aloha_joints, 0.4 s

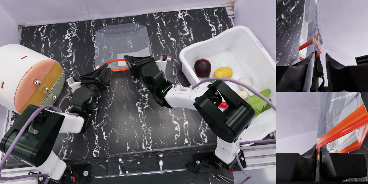R joints 40 114 55 43 20 100, 437 21 121, 92 32 -24, -25 -1 -97, 2. L joints -25 106 26 70 -11 -112, 397 122 115, 96 -23 -13, 20 30 93, 27. Camera 17 10 825, 35 -2 -94, -9 -100 -1
[-0.435, 1.849, 0.462, 1.225, -0.188, -1.950, 0.32, 0.694, 1.983, 0.958, 0.756, 0.344, 1.748, 0.02]

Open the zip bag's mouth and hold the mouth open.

[-0.430, 1.889, 0.541, 1.186, -0.184, -1.930, 0.31, 0.694, 1.984, 0.958, 0.756, 0.344, 1.748, 0.00]
